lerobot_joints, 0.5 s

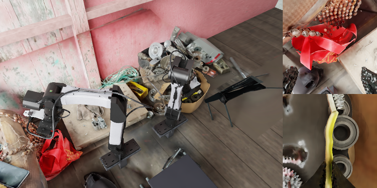R joints -57 88 32 -14 13 32, 116 -423 0, -2 -40 -92, -100 2 2, 10. L joints 56 81 88 -77 2 5, 171 413 254, 21 26 -94, 76 -65 -1, 93. Camera -499 377 1064, 56 -38 -74, -56 -83 0
{"right_j1.pos": -56.8, "right_j2.pos": 88.4, "right_j3.pos": 31.7, "right_j4.pos": -13.7, "right_j5.pos": 13.2, "right_j6.pos": 31.6, "right_grip.pos": 11, "left_j1.pos": 55.9, "left_j2.pos": 81.4, "left_j3.pos": 88.5, "left_j4.pos": -77.3, "left_j5.pos": 2.1, "left_j6.pos": 5.5, "left_grip.pos": 99}

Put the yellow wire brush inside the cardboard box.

{"right_j1.pos": -56.4, "right_j2.pos": 89.0, "right_j3.pos": 31.3, "right_j4.pos": -12.0, "right_j5.pos": 13.6, "right_j6.pos": 32.0, "right_grip.pos": 0, "left_j1.pos": 55.9, "left_j2.pos": 81.4, "left_j3.pos": 88.5, "left_j4.pos": -77.3, "left_j5.pos": 2.1, "left_j6.pos": 5.5, "left_grip.pos": 100}
